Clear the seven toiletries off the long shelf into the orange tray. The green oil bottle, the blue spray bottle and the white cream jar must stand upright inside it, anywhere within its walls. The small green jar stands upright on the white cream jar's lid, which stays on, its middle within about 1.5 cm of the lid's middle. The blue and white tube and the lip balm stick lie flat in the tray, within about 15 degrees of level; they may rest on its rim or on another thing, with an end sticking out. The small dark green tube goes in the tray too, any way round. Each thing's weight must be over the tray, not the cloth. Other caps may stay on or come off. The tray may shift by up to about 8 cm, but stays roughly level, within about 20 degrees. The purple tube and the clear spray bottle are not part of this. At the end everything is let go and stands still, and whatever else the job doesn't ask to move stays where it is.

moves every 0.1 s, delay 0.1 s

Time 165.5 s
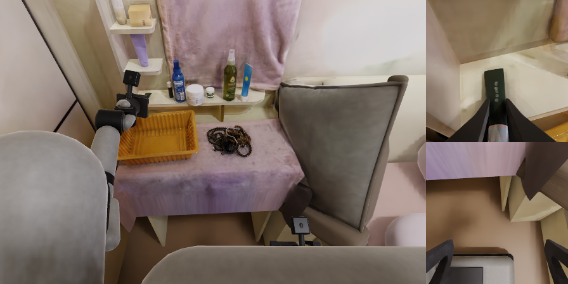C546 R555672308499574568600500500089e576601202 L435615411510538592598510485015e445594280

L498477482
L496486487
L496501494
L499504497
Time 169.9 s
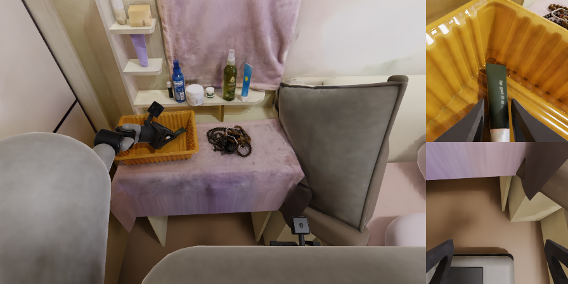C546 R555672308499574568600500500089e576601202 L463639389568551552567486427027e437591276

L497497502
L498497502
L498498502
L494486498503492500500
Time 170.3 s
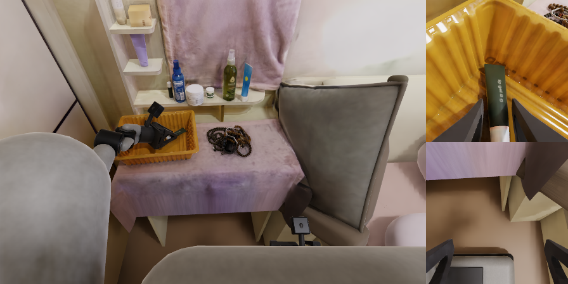C546 R555672308499574568600500500089e576601202 L463639389568551552567486427028e437592275

L490472495505484501500
L493460493506482500500
L496459492505482500500
L505454497506482500512
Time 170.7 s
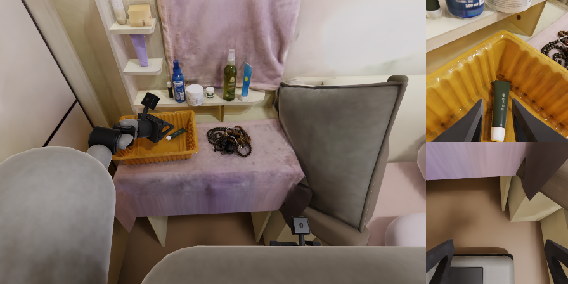C546 R555672308499574568600500500089e576601202 L460625389554547569581492442028e437596267

L508451501506482500512
L513450504506483498523
L513448506507482498518
L513450511507482498510
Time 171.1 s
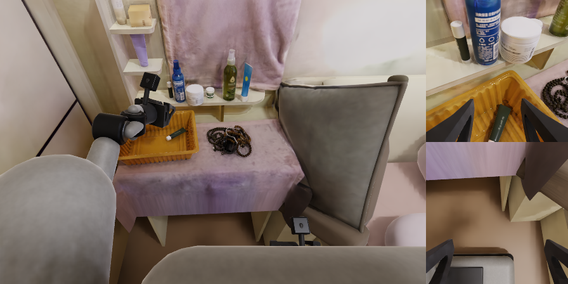C546 R555672308499574568600500500089e576601202 L462606389533541585594498465050e443601266

L515449514507483499500
L512453525508482500500
L510460535508482500500
L507480524504490499500
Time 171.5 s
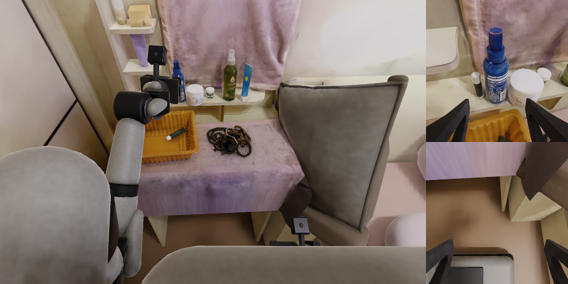C546 R555672308499574568600500500089e576601202 L466588397508532594600501491055e455602274

L504491508502498499500
L498498500
L498500499e504502499
L498500499e504502499
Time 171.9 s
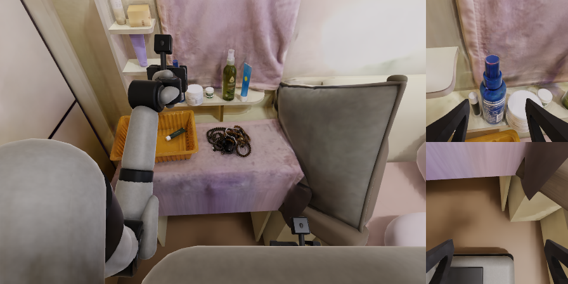C546 R555672308499574568600500500089e576601202 L468584401504530595600500496055e460601280

hold
hold
hold
hold
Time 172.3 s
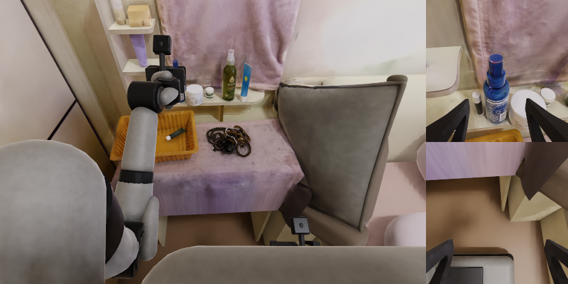C546 R555672308499574568600500500089e576601202 L467584401503530595600501496055e460601280

hold
hold
hold
L500502513
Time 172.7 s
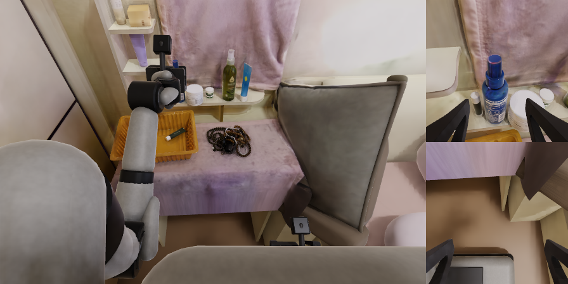C546 R555672308499574568600500500089e576601202 L467584401504529596600500496055e461601280

L500503526
L501505533
L502501532e513485521
L502504525e514490515
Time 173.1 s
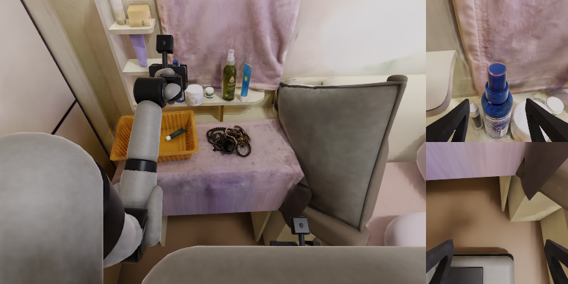C546 R555672308499574568600500500089e576601202 L467587410503530595600501496055e462598285

L503506517
L502503509500500499460
L499500503500499500460
L499497502501500500460
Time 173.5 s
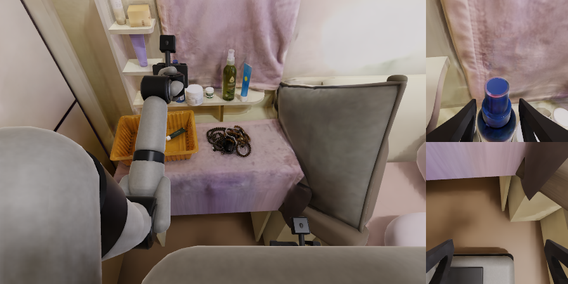C546 R555672308499574568600500500089e576601202 L467589416504530595600500496034e466595289

L500499501500500500475
L500500501500500500475
L500500501500500500476
L499494497
L497488493
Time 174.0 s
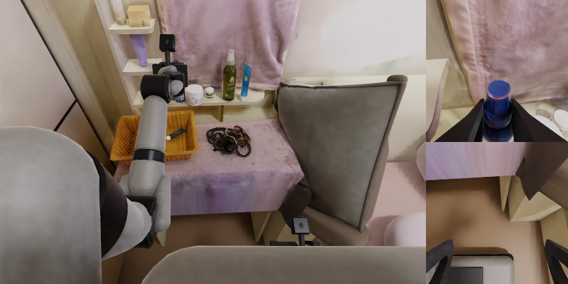C546 R555672308499574568600500500089e576601202 L467589416504530595600500496026e466595289

L496486488
L497488487
L497493488
L497498489
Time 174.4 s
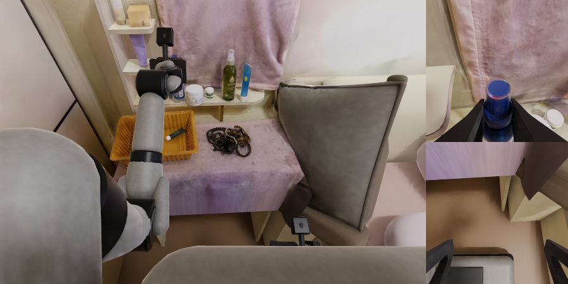C546 R555672308499574568600500500089e576601202 L467584412504529596600499496026e465596288

L497496491
L498496492
L498494493e504504496
L498495493e504504496
